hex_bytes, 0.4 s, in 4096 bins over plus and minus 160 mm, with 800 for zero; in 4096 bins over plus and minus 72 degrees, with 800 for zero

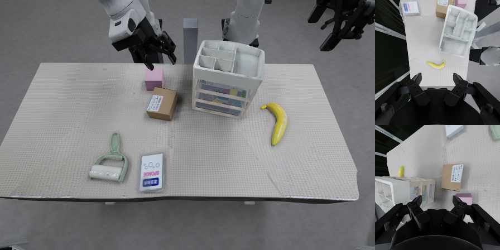R -85 468 470, 43 89 -13, -89 44 13, 85. L 284 264 357, 0 100 0, 2 0 100, 85. Camera 659, 0 89 45, 100 0 0

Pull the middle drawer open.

77784EAD19DB816889000800800800800800800005
